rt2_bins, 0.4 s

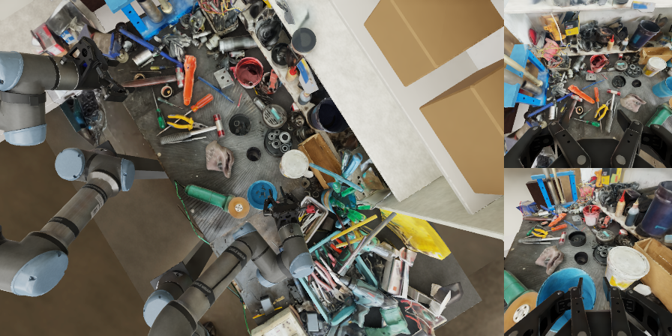R 572 -174 155, 21 73 -65, 95 -32 -6, 40. L 374 356 426, 49 -1 -87, -3 -100 -1, 88. Camera 537 -90 1261, 0 3 -100, 85 -53 -1

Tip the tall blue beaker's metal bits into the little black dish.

0 128 128 121 128 128 128 180 128 128 128 128 128 128 0
